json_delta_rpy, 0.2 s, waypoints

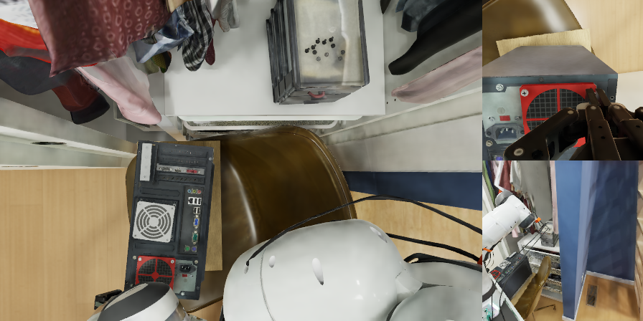R 60 370 -75, 0 1 -100, -27 96 1, 6. Camera 372 317 731, 5 -7 -100, 37 -93 8

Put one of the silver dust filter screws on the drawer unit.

{"arm": {"position": {"x": 13.7, "y": -6.9, "z": 28.3}, "rotation": {"roll": -0.7, "pitch": -0.4, "yaw": 0.4}, "grip": 0.00}}
